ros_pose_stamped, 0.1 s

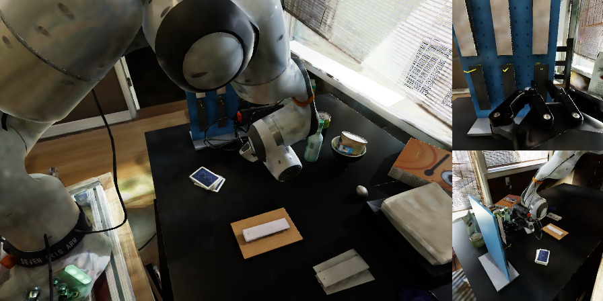R 605 243 152, 23 97 -1, 97 -23 -1, 31. Camera 160 -400 626, 37 66 -65, 86 -51 -2
pose: {position: {x: 0.6055, y: 0.2428, z: 0.1517}, orientation: {x: -0.558, y: -0.437, z: -0.552, w: 0.439}}
gripper: {position: 0.0305}

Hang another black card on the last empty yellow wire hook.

pose: {position: {x: 0.6068, y: 0.2435, z: 0.1497}, orientation: {x: -0.557, y: -0.437, z: -0.553, w: 0.438}}
gripper: {position: 0.0000}
